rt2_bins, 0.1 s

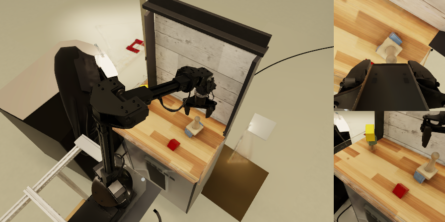R 322 -65 125, -2 0 -100, 45 -89 0, 52. Camera -64 -225 717, 46 34 -82, 58 -82 -1

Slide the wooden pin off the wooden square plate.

0 128 128 128 128 128 128 0
